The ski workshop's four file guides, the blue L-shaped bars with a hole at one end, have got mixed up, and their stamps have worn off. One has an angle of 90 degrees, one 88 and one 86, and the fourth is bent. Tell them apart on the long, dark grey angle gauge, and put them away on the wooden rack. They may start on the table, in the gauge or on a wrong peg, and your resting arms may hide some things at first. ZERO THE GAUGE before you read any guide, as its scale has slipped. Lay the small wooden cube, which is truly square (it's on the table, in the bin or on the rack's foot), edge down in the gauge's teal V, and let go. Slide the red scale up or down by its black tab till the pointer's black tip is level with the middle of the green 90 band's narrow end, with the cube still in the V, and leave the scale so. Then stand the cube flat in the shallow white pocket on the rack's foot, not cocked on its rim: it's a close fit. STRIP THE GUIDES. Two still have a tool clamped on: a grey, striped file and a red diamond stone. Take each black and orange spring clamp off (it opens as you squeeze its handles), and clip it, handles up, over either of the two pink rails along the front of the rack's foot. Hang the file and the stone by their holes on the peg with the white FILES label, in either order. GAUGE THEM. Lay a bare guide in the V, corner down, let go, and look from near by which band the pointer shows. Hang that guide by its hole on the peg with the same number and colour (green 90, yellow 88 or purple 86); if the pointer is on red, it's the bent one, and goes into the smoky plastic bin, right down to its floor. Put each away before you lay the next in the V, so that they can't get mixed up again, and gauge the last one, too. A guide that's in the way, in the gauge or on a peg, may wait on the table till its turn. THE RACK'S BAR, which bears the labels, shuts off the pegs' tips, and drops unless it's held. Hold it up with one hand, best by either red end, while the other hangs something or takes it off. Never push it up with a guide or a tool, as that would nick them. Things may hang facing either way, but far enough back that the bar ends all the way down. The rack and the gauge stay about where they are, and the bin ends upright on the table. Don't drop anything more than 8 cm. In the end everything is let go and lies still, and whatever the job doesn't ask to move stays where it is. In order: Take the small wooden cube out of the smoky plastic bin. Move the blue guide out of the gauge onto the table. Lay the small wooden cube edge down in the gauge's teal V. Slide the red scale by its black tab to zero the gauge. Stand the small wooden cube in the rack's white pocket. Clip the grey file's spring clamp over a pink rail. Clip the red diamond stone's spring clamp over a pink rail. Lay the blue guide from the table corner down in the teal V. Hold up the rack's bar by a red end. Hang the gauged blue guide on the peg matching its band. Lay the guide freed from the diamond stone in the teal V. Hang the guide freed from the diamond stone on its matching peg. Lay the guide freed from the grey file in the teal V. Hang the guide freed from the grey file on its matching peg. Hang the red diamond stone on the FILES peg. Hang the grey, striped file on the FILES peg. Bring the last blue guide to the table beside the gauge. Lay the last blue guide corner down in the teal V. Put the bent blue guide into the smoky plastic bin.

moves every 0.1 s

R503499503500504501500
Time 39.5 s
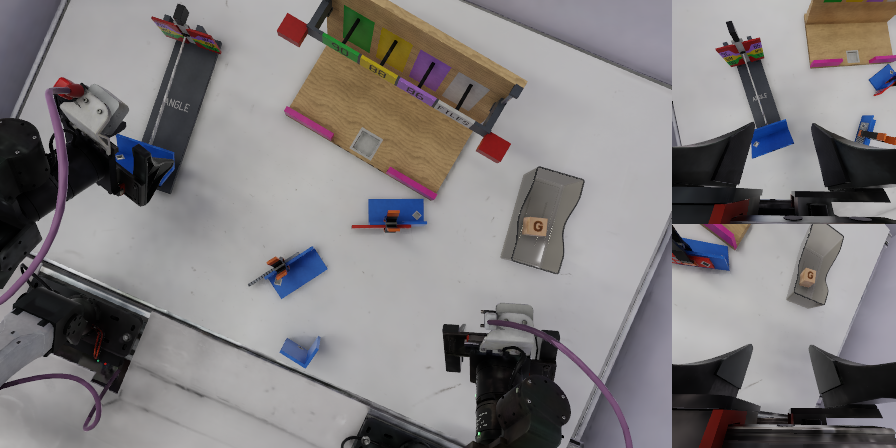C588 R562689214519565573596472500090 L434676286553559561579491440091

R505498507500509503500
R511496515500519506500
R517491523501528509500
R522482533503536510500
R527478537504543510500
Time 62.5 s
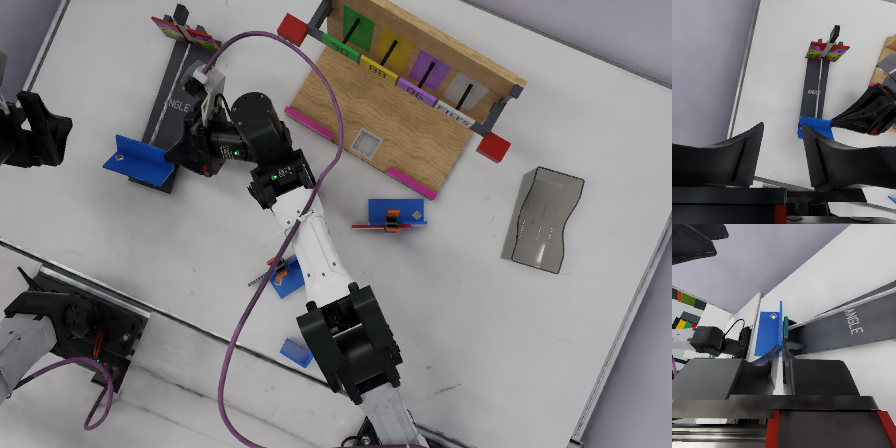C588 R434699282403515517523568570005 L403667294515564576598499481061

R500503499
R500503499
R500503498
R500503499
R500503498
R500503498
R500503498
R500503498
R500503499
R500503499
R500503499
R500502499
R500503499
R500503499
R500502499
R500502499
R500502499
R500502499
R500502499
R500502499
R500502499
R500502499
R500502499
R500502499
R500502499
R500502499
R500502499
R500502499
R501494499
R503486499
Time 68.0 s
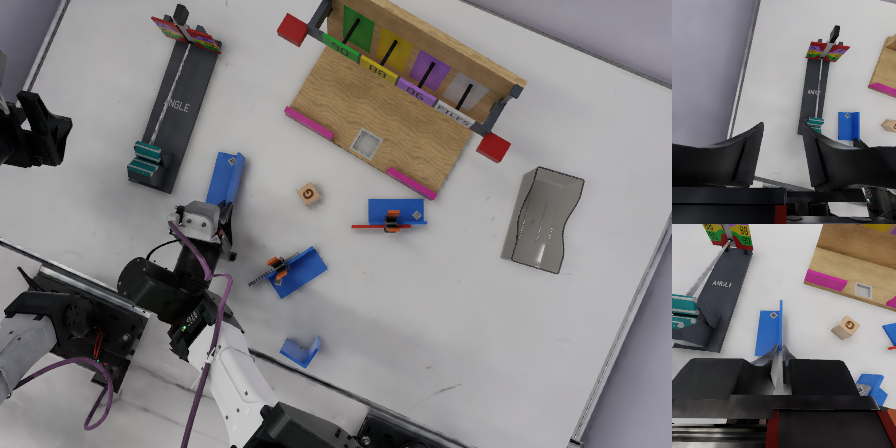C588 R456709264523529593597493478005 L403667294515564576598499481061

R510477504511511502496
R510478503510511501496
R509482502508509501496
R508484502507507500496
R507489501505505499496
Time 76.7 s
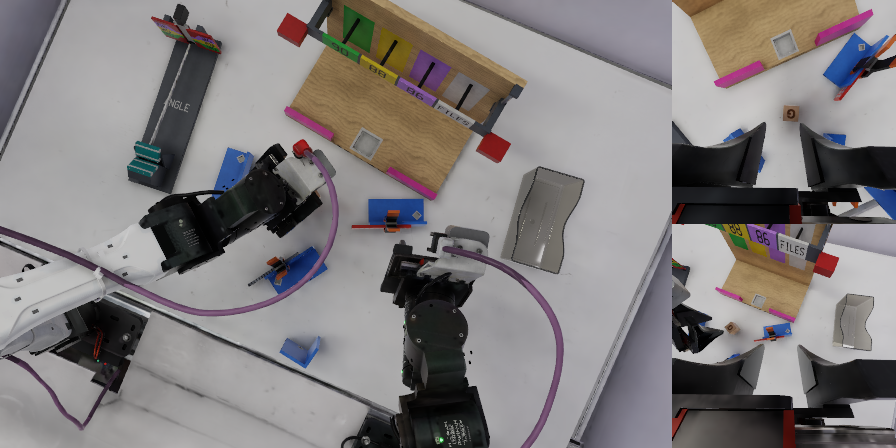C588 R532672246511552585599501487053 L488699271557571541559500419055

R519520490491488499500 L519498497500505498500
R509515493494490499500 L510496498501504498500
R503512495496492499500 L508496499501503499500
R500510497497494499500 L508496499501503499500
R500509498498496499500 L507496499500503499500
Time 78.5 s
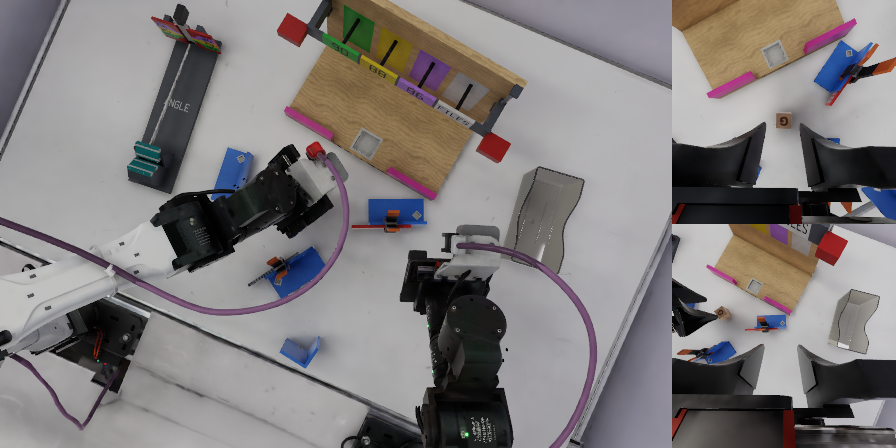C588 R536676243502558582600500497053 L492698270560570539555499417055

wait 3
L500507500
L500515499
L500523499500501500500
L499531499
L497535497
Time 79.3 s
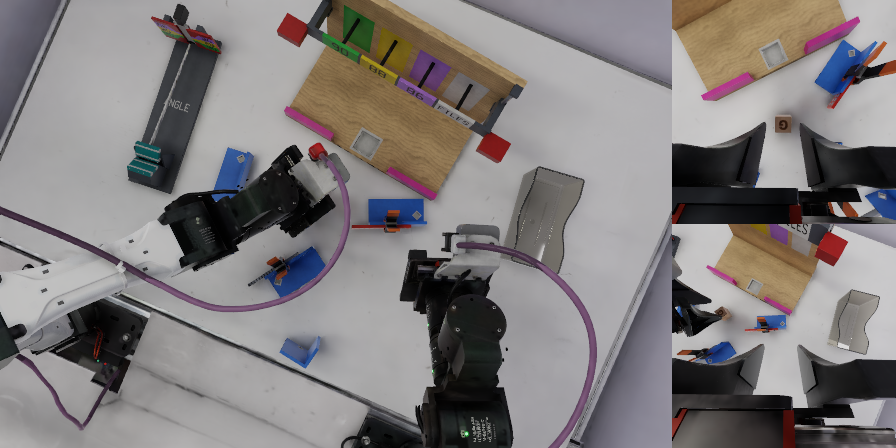C588 R536676243502558582600500497053 L493702270560570539555499417055

L497534497
L498523498
L499513498
L498508498
L497507498
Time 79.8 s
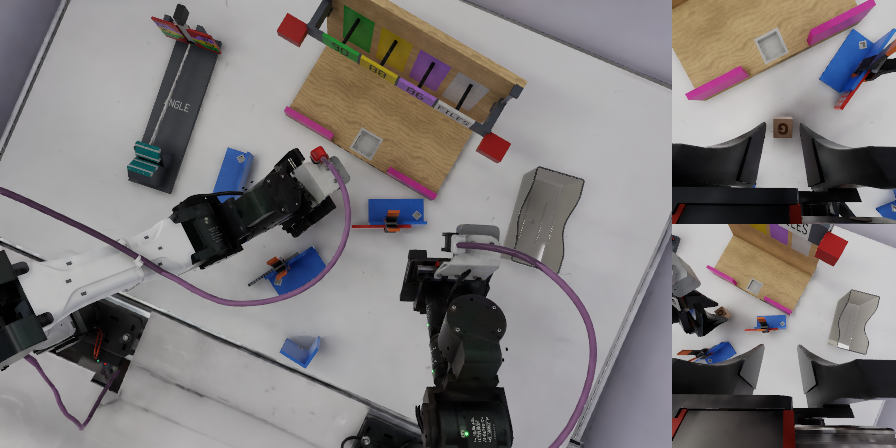C588 R536676243502558582600500497053 L493707271560570539555499417055

L496508497
L495509497
L495508497
L497505498
L499503499
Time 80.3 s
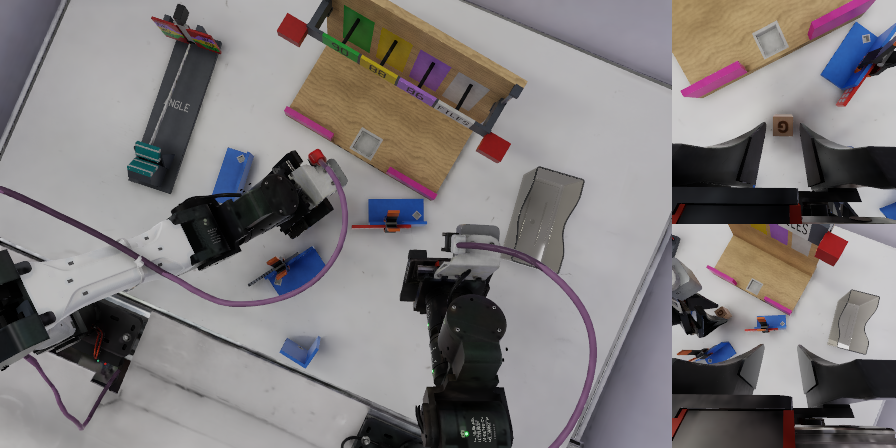C588 R536676243502558582600500497053 L492709270560570538555499416055

hold
hold
L499501499500501500460
L499501499500501500460
L500500500500501500460
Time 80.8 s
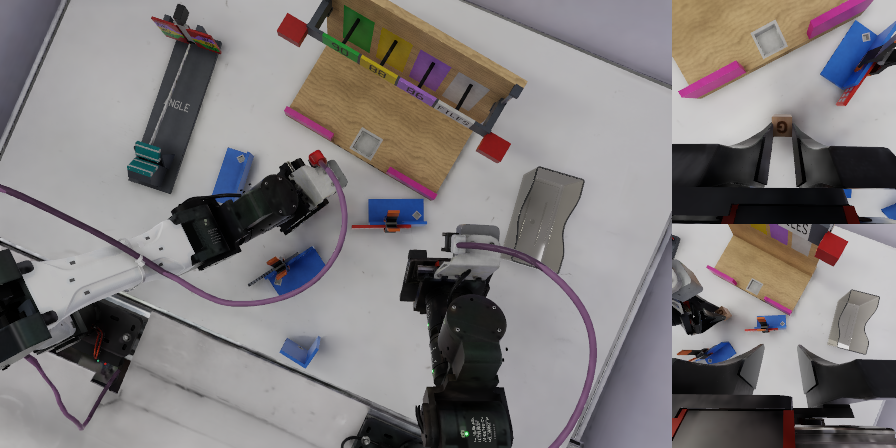C588 R536676243502558582600500497053 L492709270561570538554499416029

L500500500500500500472
L500500500500500501472
L499500500500500500472
L500500500
L500500500
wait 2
L499491500
L499482500
L499473500
L499465500
L498460503499498500490
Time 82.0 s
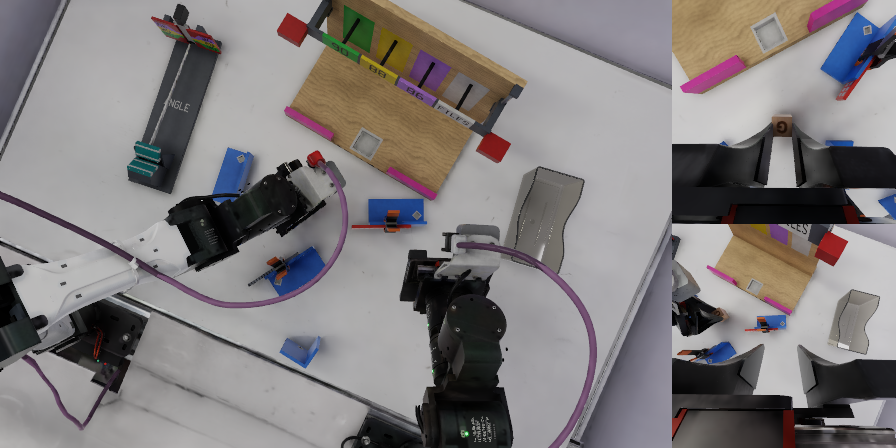C588 R536676243502558582600500497053 L490707269558572537554499416029

L497458505499497499490
L488464507497495501490
L478470508494493503490
L462473512490488506490
L450471516487484508490
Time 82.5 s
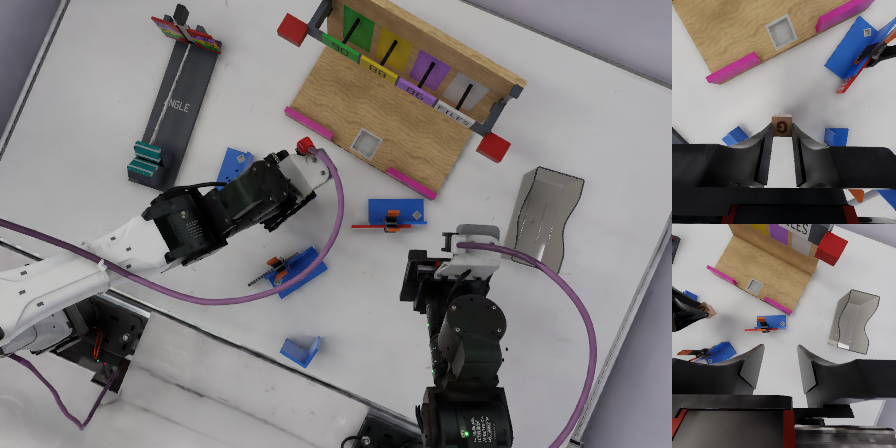C588 R536676243502558582600500497053 L484700271552577536558498419029

L435468517482479511490
L425466516479476514490
L416466513476475516490
L411469509474475518490
L412472503473476518490
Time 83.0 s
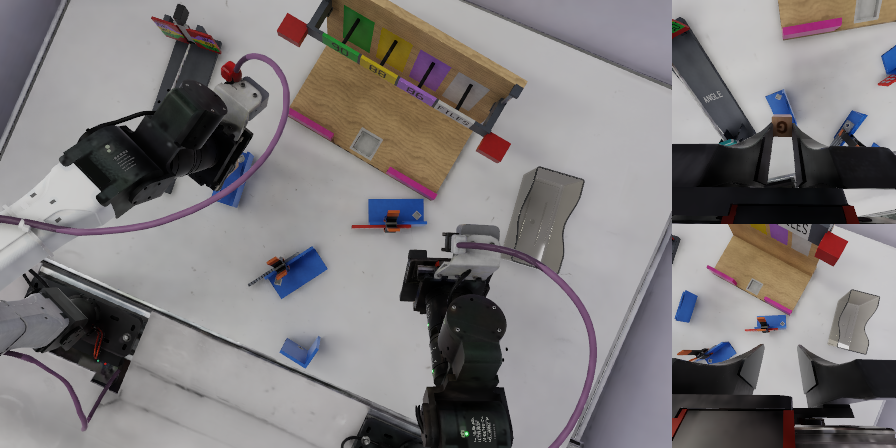C588 R536676243502558582600500497053 L457690283529591529580494440029

L415474499473477518490
L428480494475481516490
L437486490477485515490
L450489487480489512490
L459487489484491510490
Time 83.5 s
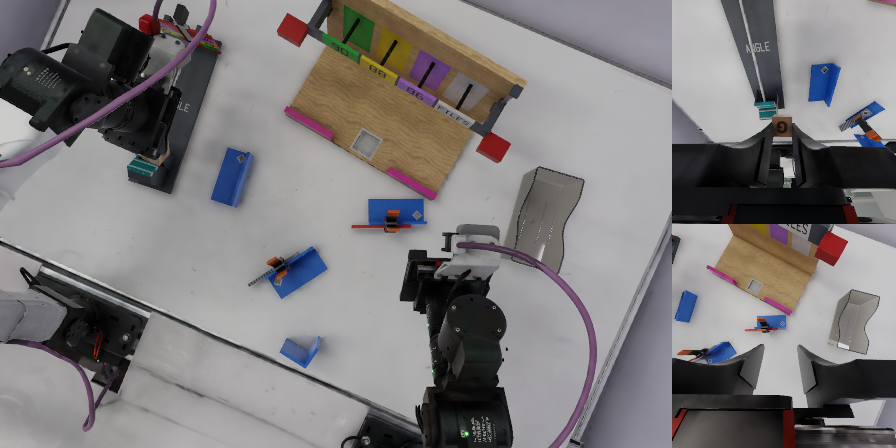C588 R536676243502558582600500497053 L434684287509599512592496462029

L467491492487493508490
L472495493489494507490
L479503493492496506490
L485509494494497505490
L490512495496499504490
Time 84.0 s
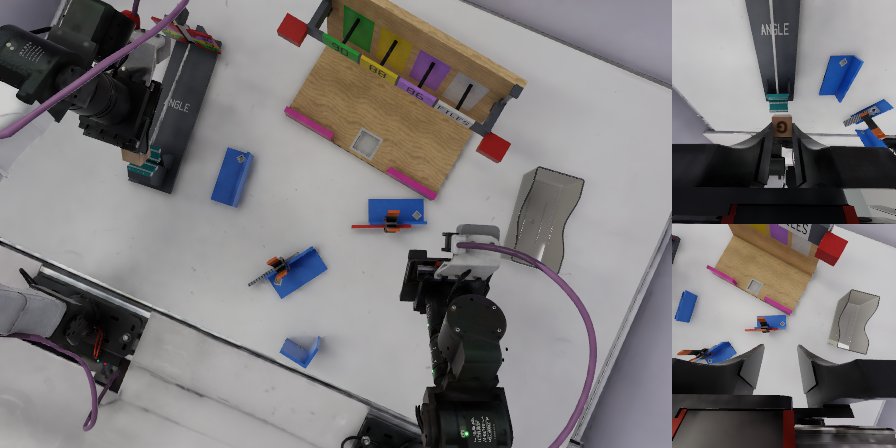C588 R536676243502558582600500497053 L428685287504600504595497468029

L491518495497499503490
L491515495497499503490
L492509497498499503490
L493502499
L493500498
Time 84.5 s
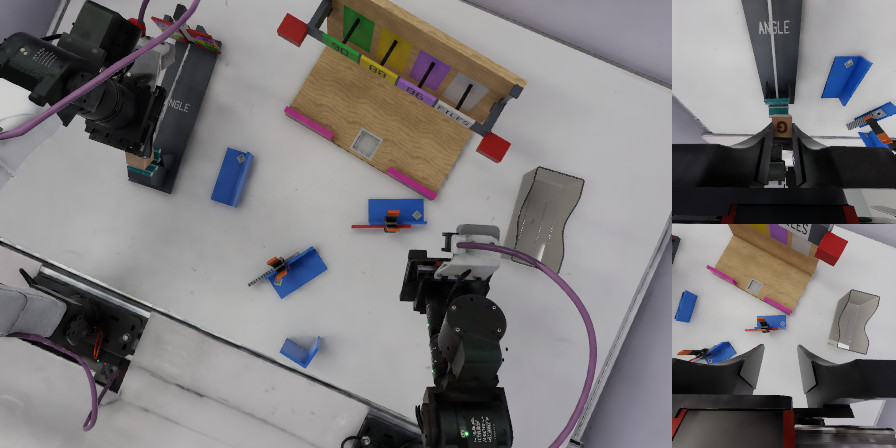C588 R536676243502558582600500497053 L427689286504600503595498467029

L492500497498499502490
L492500496497499503490
L492500496497499503490
L494500496498499502490
L496500496
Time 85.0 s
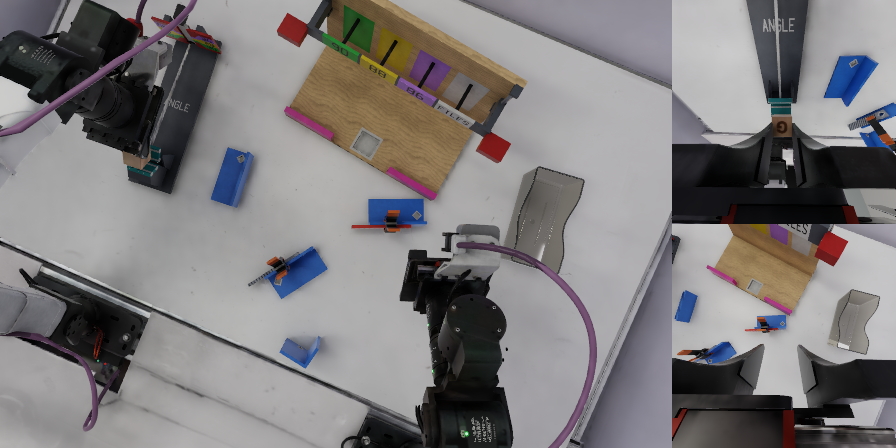C588 R536676243502558582600500497053 L426690286502600502595499468029

L497499497
L498499497
L499499498
hold
hold
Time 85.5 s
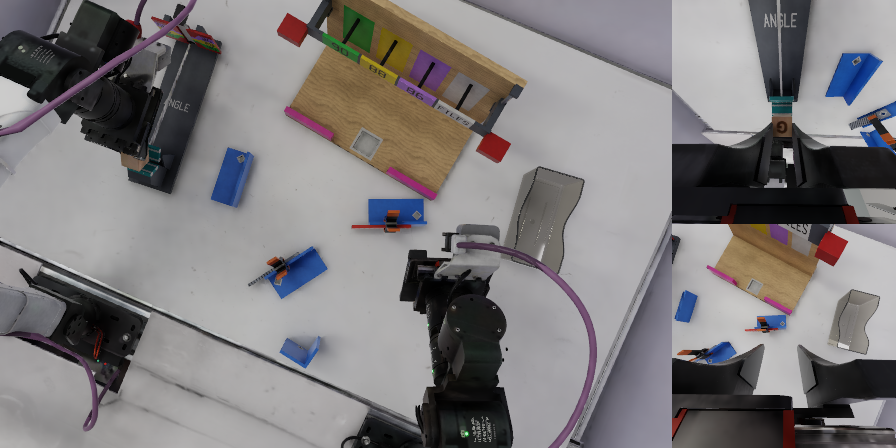C588 R536676243502558582600500497053 L425690285501600501595499469029

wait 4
L500503501
L500508501
L500513502
L501516505
L502516507
L503516509503500499490
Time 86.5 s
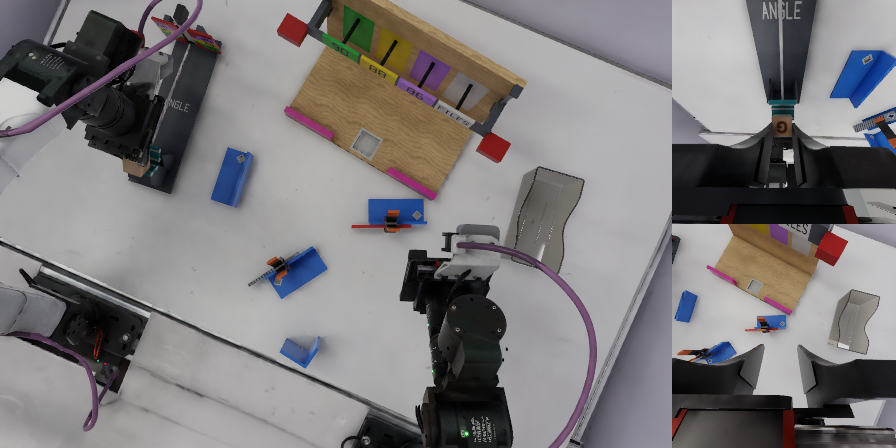C588 R536676243502558582600500497053 L424695284501600499595499469029

L503511509503500499490
L503508509
L502506507
L502505505
L502505505501500500524
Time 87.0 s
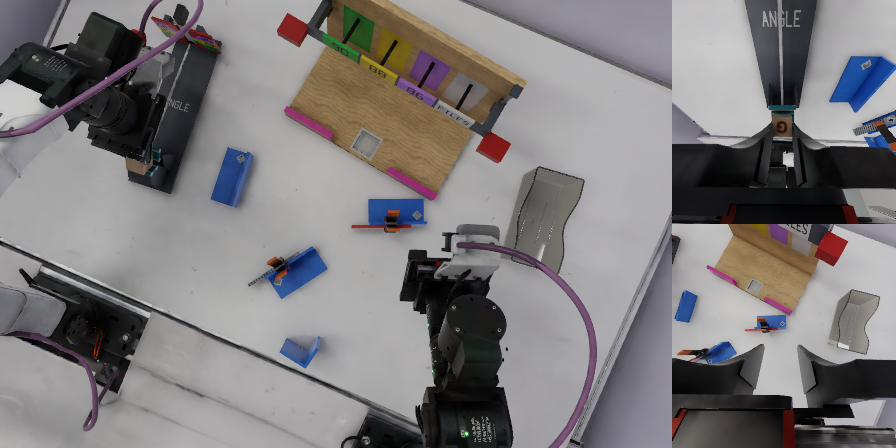C588 R536676243502558582600500497053 L425696285501600501595499469029

L501505504501500500524
L501505504500500500522
L501504502
L501503501
hold
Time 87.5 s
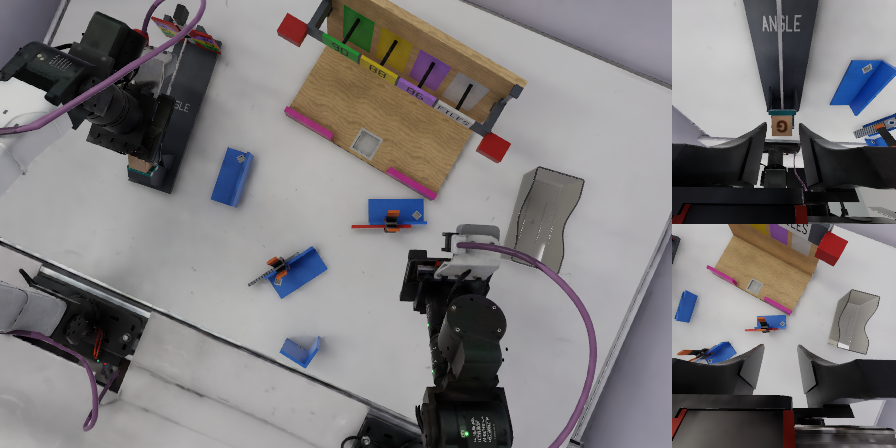C588 R536676243502558582600500497053 L425697286501600501595499469052

hold
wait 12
L500490501
L500481501
L500473501501500500500
L499471499501500500500
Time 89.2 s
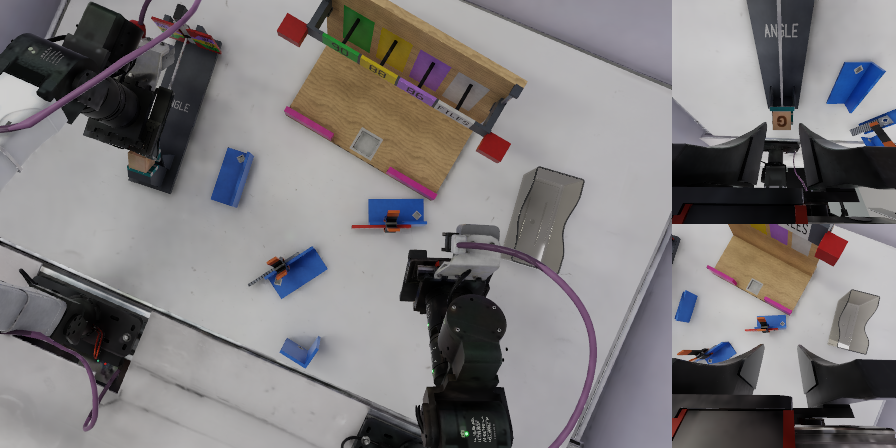C588 R536676243502558582600500497053 L426693287502600503595499469052

L499475500506500499500
L500477503511500497500
L503480512522500493500
L506483521531500490500
L509489529539500488492
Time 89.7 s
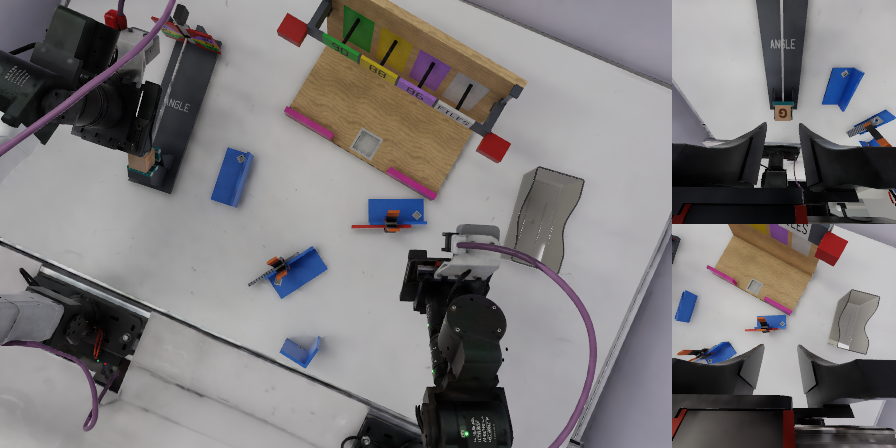C588 R536676243502558582600500497053 L426686289508598520595499469051

L513490539544499486492
L517490548549499485489
L520486553552500483494
L522481556554500483491
L522475558556500482495
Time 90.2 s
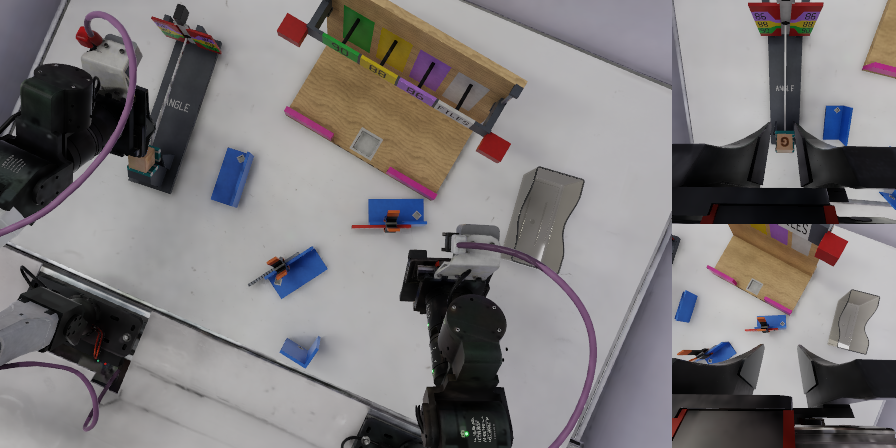C588 R536676243502558582600500497053 L428688299521575563595499469037

L522469557556500482494
L521465555555500482500
L519460549551500483500
L517459543547500484500
L514463534541500486500
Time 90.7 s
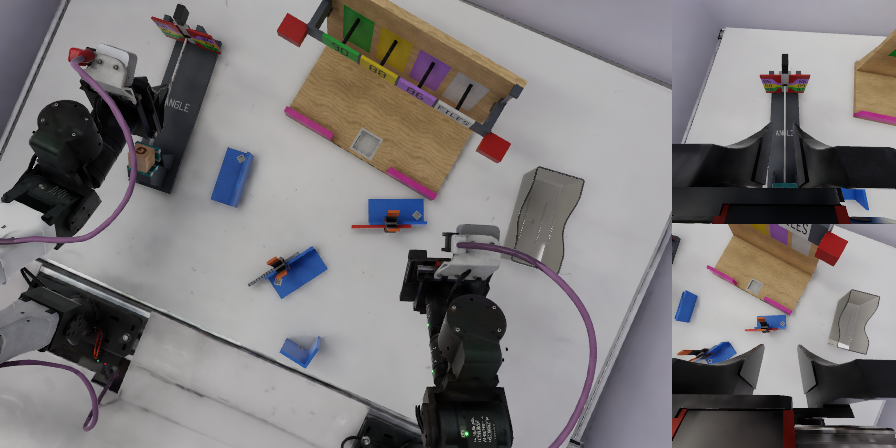C588 R536676243502558582600500497053 L433688312530536588595499468033

L511463526536500488500
L508462517528500491500
L505464510521500493500
L503470504515500495500
L502479500510500496500
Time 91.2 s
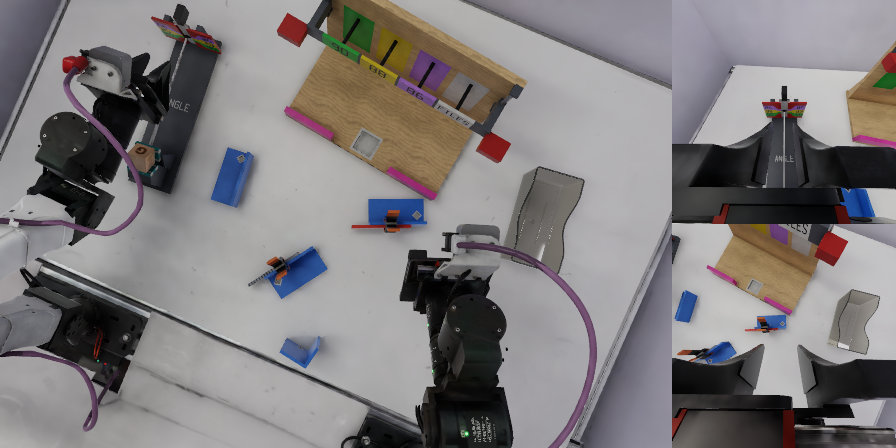C588 R536676243502558582600500497053 L435682318532514594595499468033

L501486498507500497500
L501489497506500498500
L501490497505500498500
L501491498505500498500
L501491500504500499500
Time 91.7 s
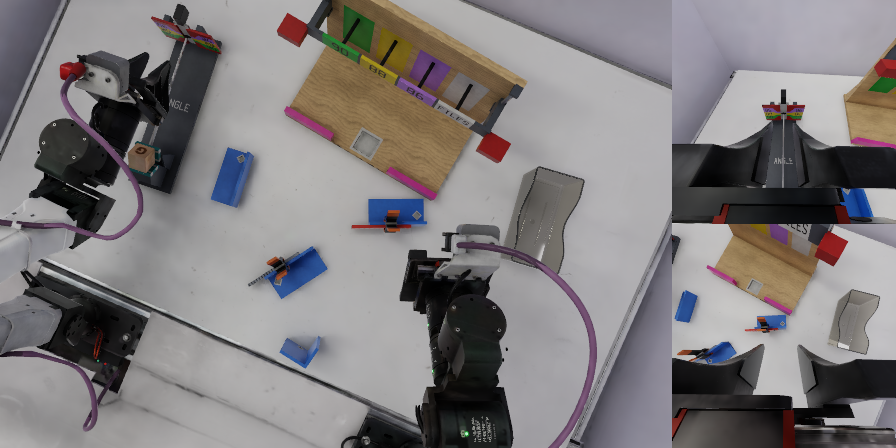C588 R536676243502558582600500497053 L435680317532510594595499468033

L500493500
L500496500
hold
hold
L500502500
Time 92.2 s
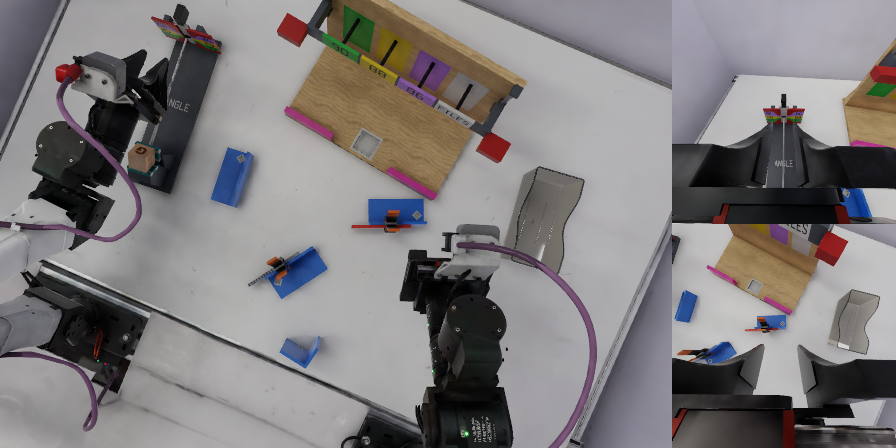C588 R536676243502558582600500497053 L435678318532507595595499468033

L500502500
L500502500
L500502500
L500502500
L500502500
L500502500
L500502500
L500502500
L500502500
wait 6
L504500510499500500500
L507500520498500500500
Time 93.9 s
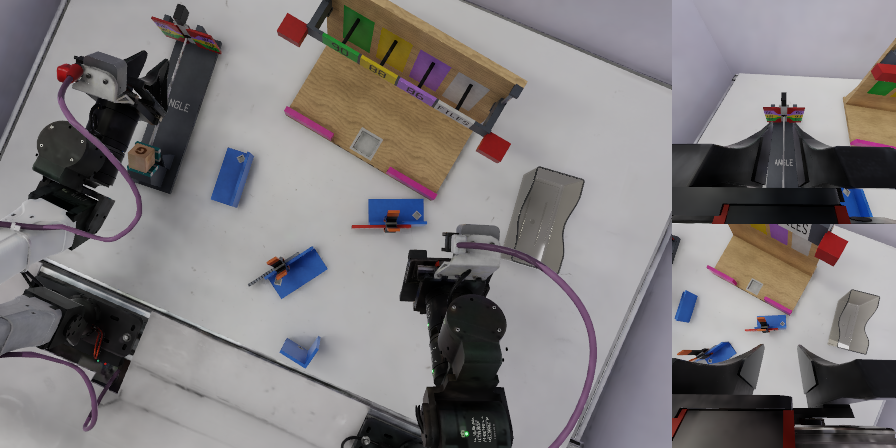C588 R536676243502558582600500497053 L435679318532509594595500468033

L511499535496500501500
L514499546495500501500
L514501545494500501500
L511505539494500501500
L507509528494500501500
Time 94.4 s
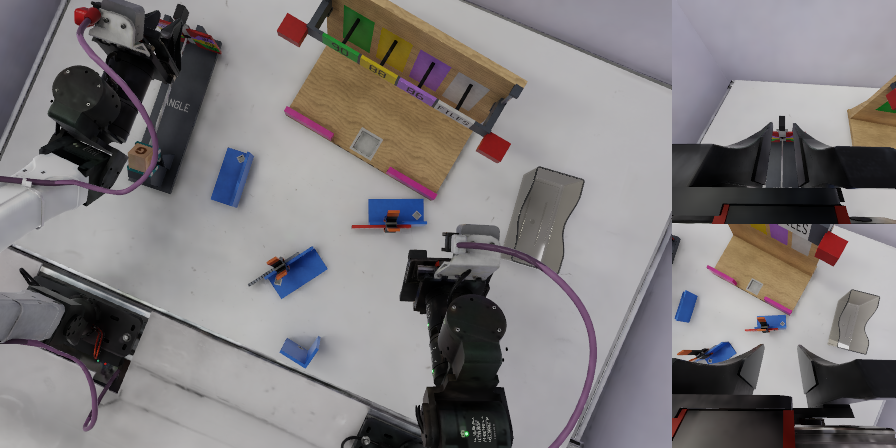C588 R536676243502558582600500497053 L441677333531512594595500469033

L505509521495501501500
L503510515496501500500
L502510512
L502513509
L501515508
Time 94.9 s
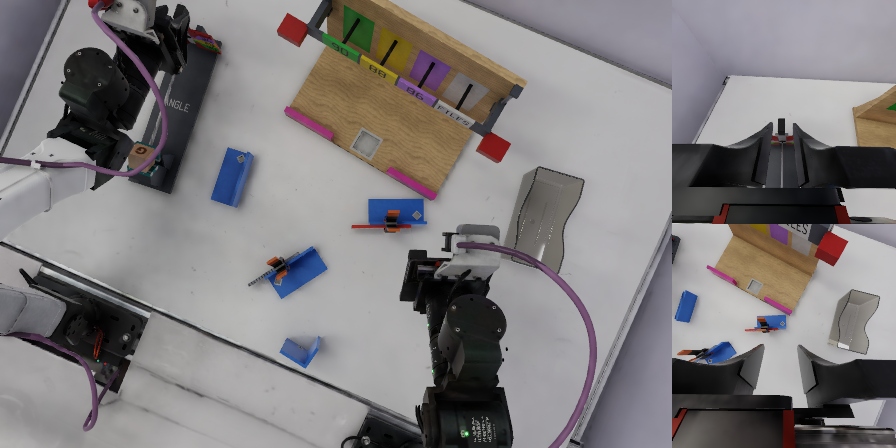C588 R536676243502558582600500497053 L442682336531518593595500468033

L501508507
L501501507
L501495507503500497500
L501494507503500497500
L500495506502500498500
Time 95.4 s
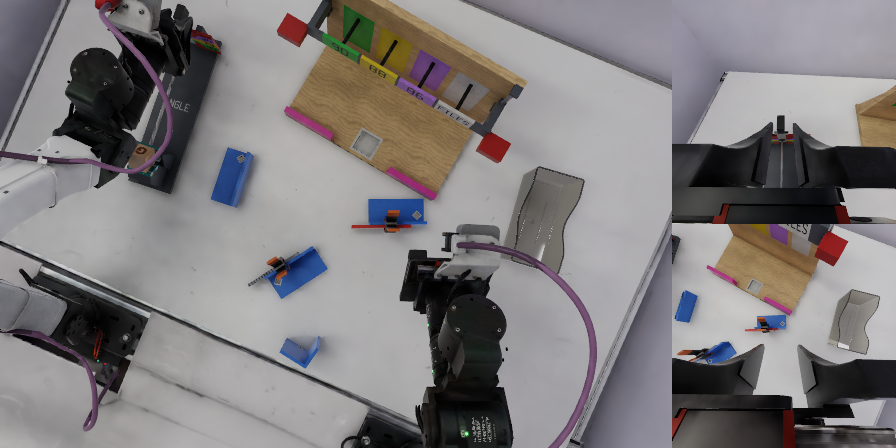C588 R536676243502558582600500497053 L442684336531519593595501468033

L500495506502500498500
L500495506
L501495505
L501495504
L501496502
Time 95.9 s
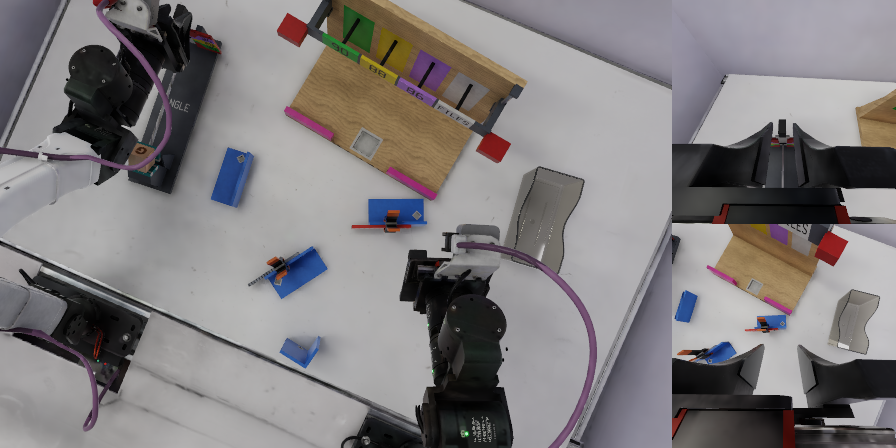C588 R536676243502558582600500497053 L442684338532517593595500468033

hold
hold
hold
hold
L500501499500499500467
L500501499500499500467
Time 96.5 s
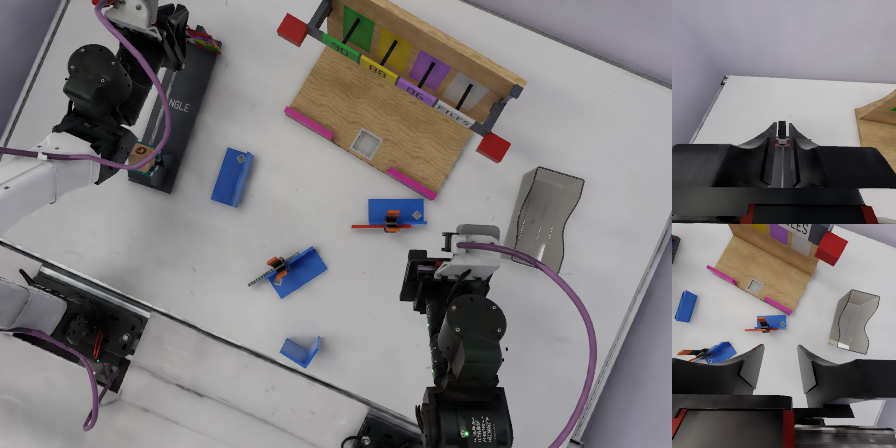C588 R536676243502558582600500497053 L442683338532517593595500468016

L500501500500500500480
L500501500500500500489
L500501499500500500489
L500501499500500500489
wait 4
L500498500
L500495499
L500492500
L500490500
L500490500
L500490500
L500490500
L500490500
L500490500
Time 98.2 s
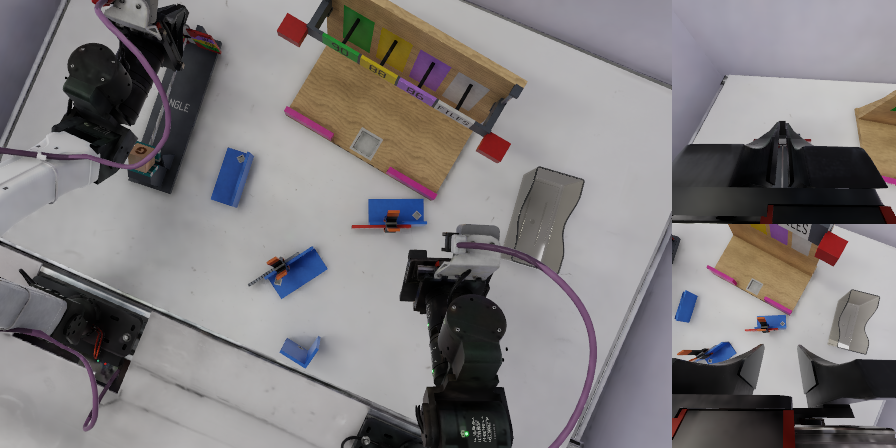C588 R536676243502558582600500497053 L442683338532518593595500468012

L500491499
L500493499
L500496499
L500497500
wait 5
L500498500
L500497500
L500497500
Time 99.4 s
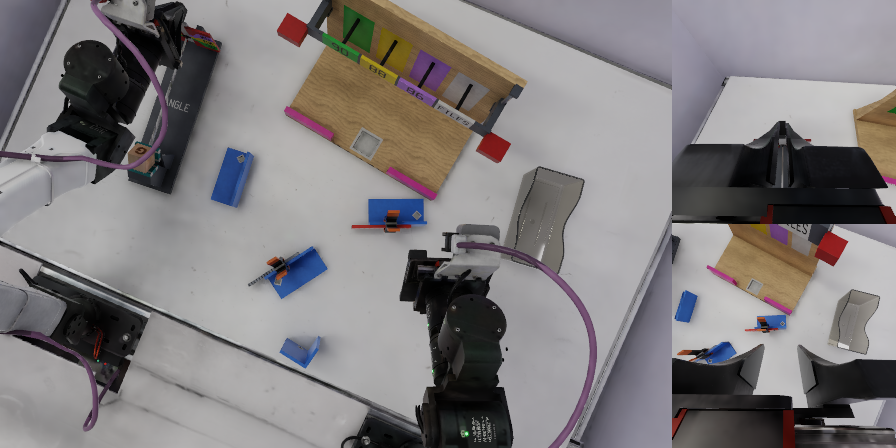C588 R536676243502558582600500497053 L442681338532518593595500468012

L500498500
hold
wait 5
L500499500500500500523
L500499500500500500523
L500499500500500500521
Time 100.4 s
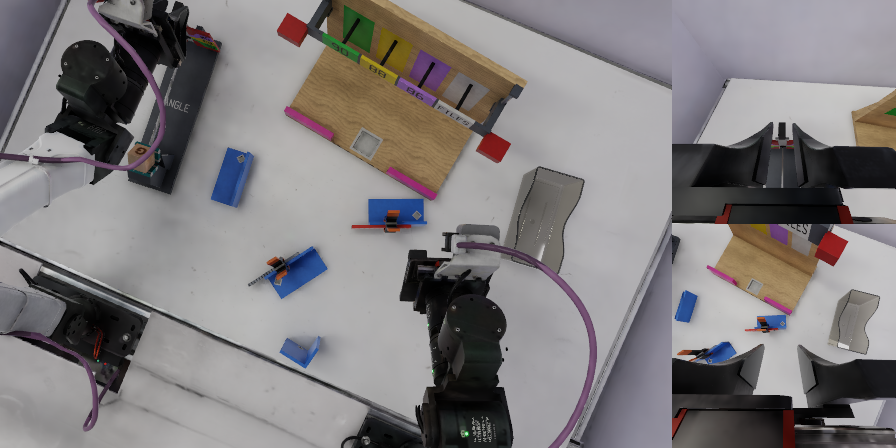C588 R536676243502558582600500497053 L442679338532516594595499468032

L500503500
L500509500
L500510500
L500510500
L500509499
L500509500
L500509500
L500509500
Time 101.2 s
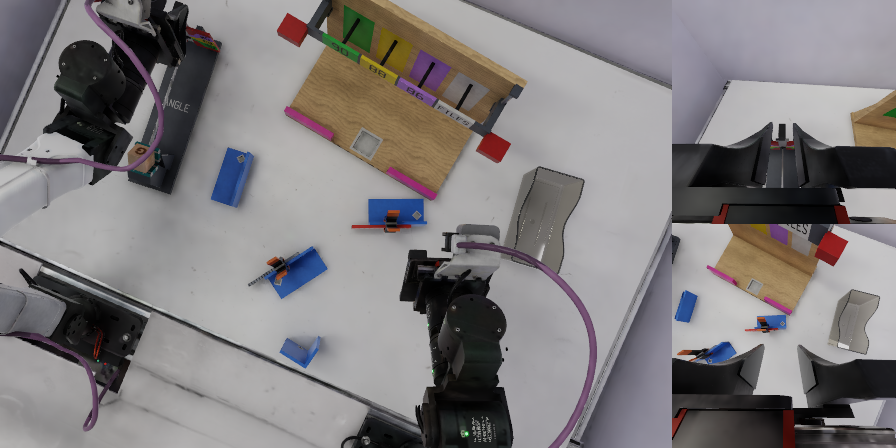C588 R536676243502558582600500497053 L442678338532516594595499468033

L500507500
L500505500
hold
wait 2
L500493500
L500488500
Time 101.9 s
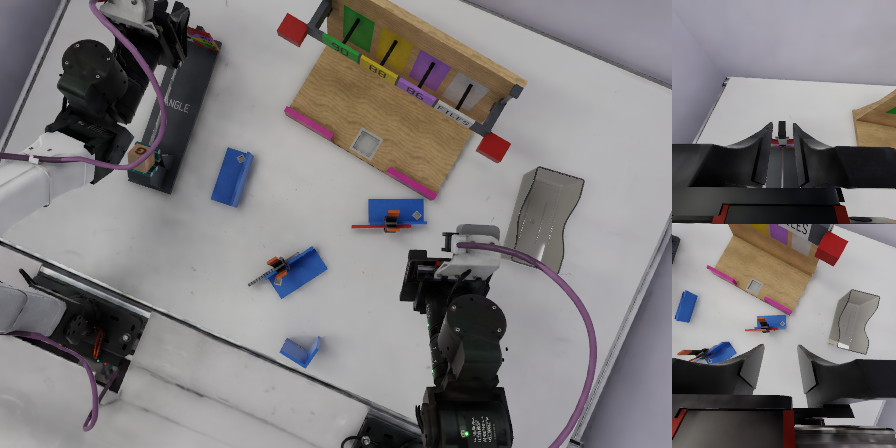C588 R536676243502558582600500497053 L442680338532518593595500468033

L500485499
L500482498
L498481495502500499500
L497480492504499498500
L495480486505499498500
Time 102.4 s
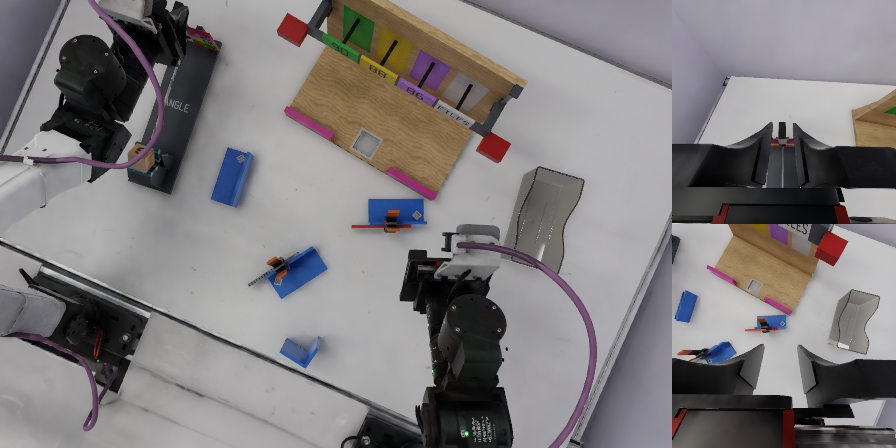C588 R536676243502558582600500497053 L442678338531519593595500468033

L493485480505500498500
L488491468505500498500
L486493460507499498500
L485492456508499497500
L487488457510499496500
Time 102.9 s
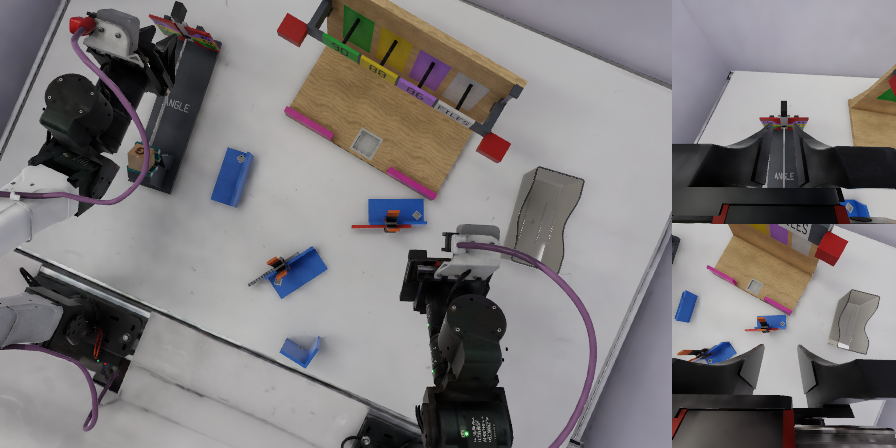C588 R536676243502558582600500497053 L438679326532517593595500468033

L489485465510499496500
L490486472509499497500
L494488483507499497500
L496491489505499498500
L497494493504499499500
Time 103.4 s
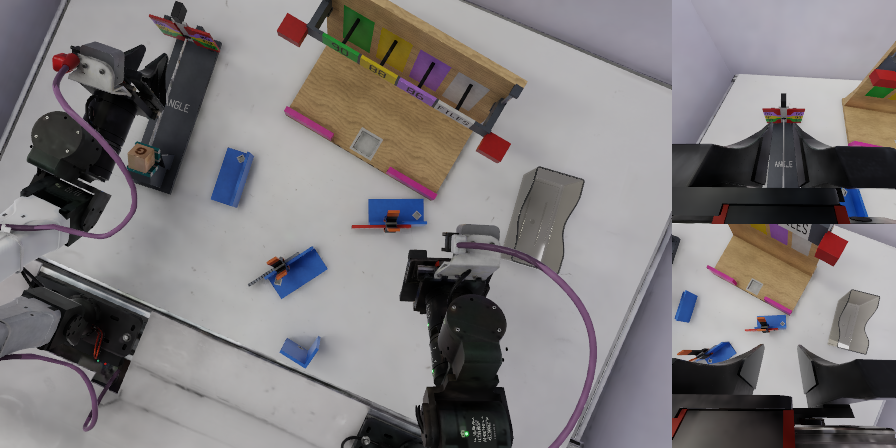C588 R536676243502558582600500497053 L436676319532510594595499468033

L497496493
L497497493
L497497493
L498497494
L499496497
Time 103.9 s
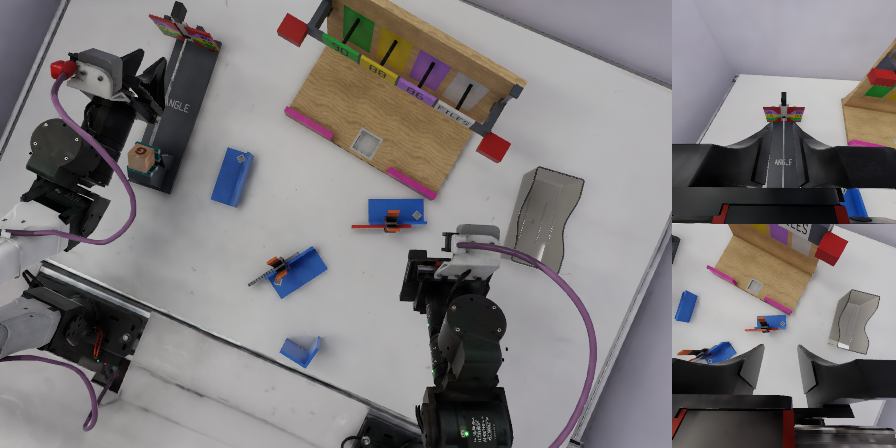C588 R536676243502558582600500497053 L435676317531508595595499468033

L499497499
hold
hold
hold
hold
L499503496493500502500
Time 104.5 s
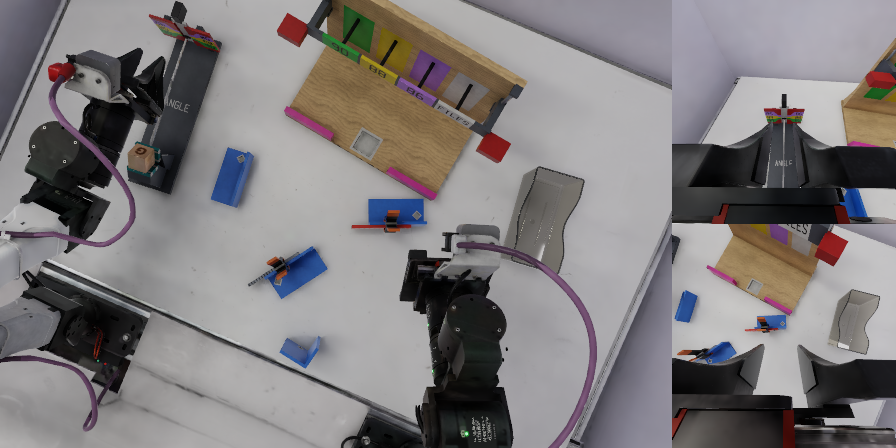C588 R536676243502558582600500497053 L435675317531507595595499469033

L497505492488500504500
L495508484477500507505
L494510480469500509505
L493516474459500512508
L491527465451500514505
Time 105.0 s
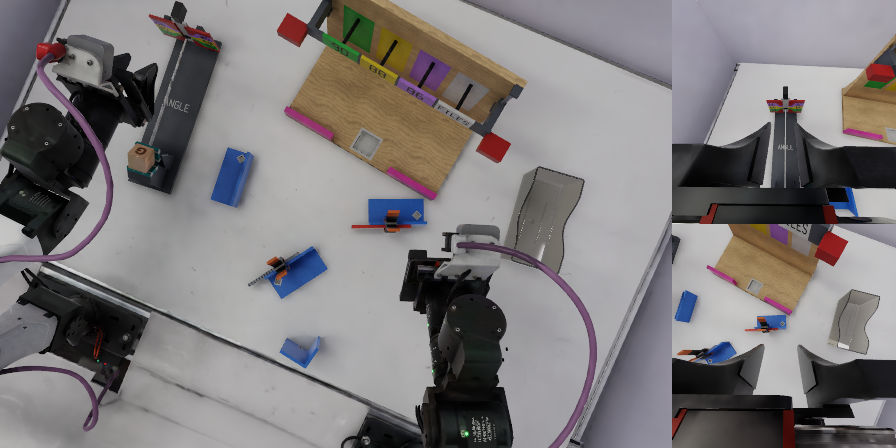C588 R536676243502558582600500497053 L433671313529529591595501469040

L488540456443500516507
L485546448440500517500
L483547444438500518506
L481545440437499518500
L481539438440499517500
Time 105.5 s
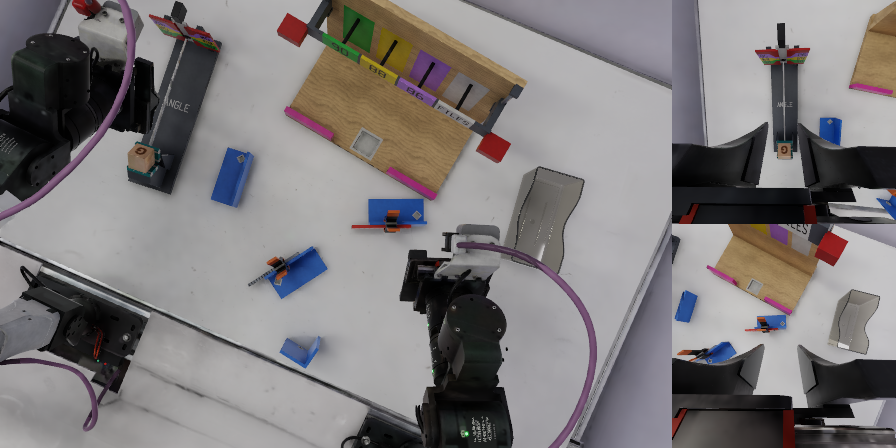C588 R536676243502558582600500497053 L431679304519579559594502467048

L480530438443498515500
L480522442451497513500
L482515448457496511500
L485509456465496509500
L488505462470496508500
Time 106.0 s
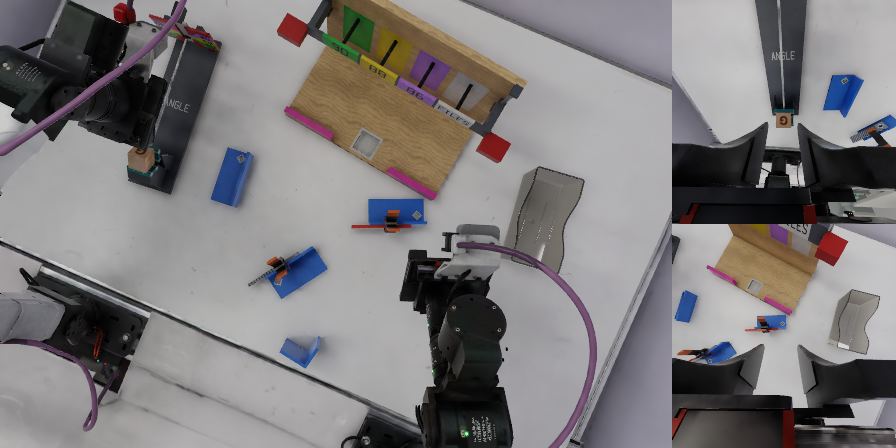C588 R536676243502558582600500497053 L427687291505598517594502465048

L491501471478496505500
L493499478484496503500
L494497483488496502500
L496497487491496501500
L497497490492496501500
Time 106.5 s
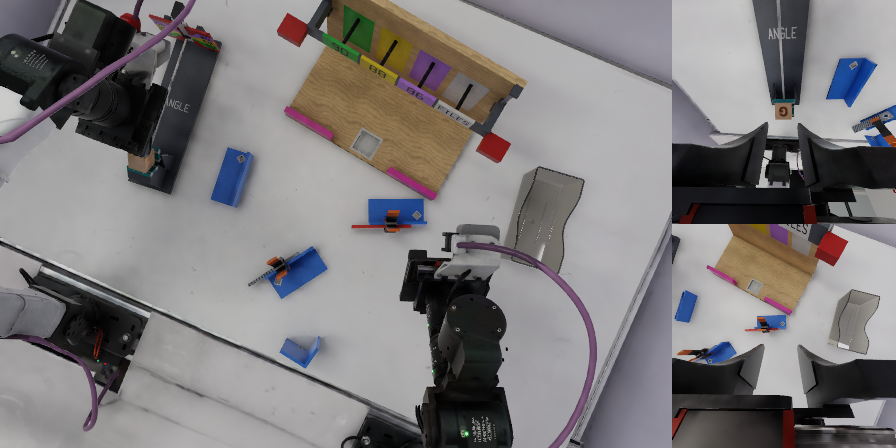C588 R536676243502558582600500497053 L425687288501600508594502465048

L497498490492496500500
L497499491493496500500
L497500491494497501500
L498500493496499501500
L500499496
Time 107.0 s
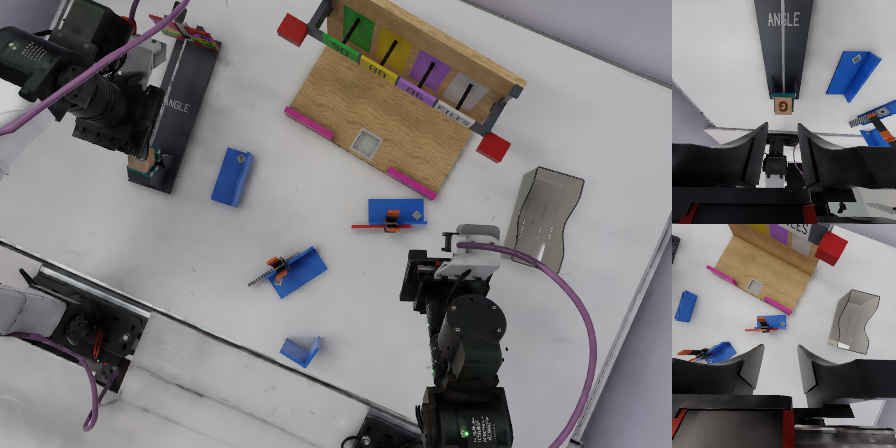C588 R536676243502558582600500497053 L424687285500600501595500469048

hold
hold
hold
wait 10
L500507502
L500513501
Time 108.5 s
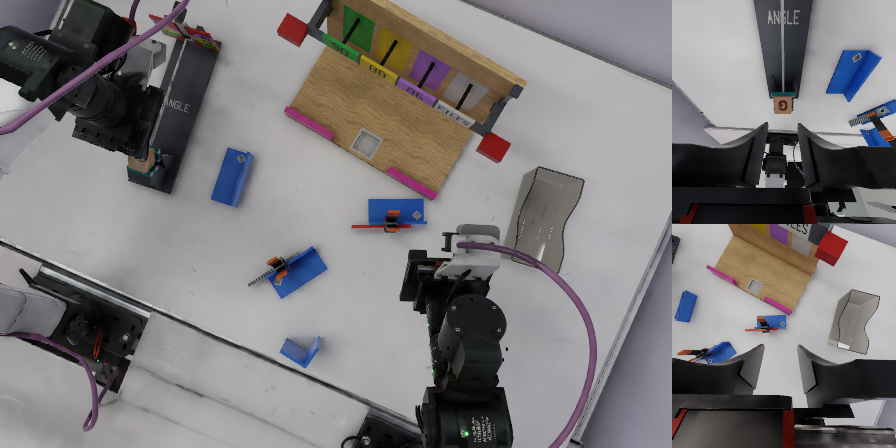C588 R536676243502558582600500497053 L425687286501600501595500469048

L500521501
L499528497
L498529495
L499528496
L499521497
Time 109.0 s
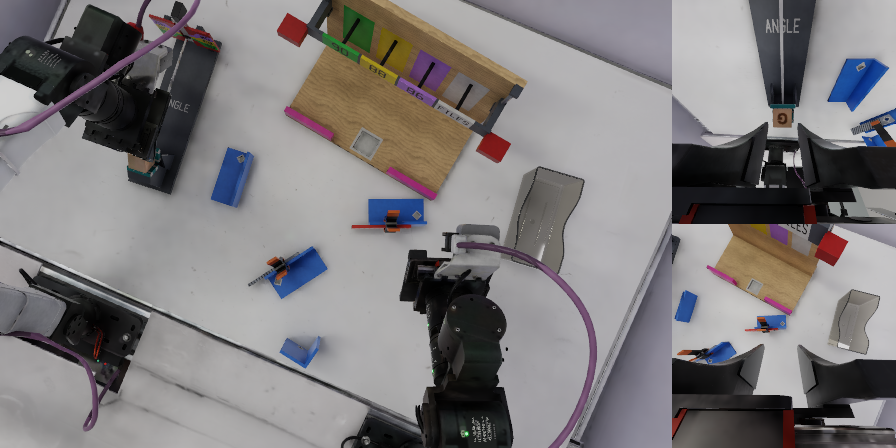C588 R536676243502558582600500497053 L425694286501600502595500469048

L499515497
L498511496
L497509494
L497509493497500501500
L496509492497500502500
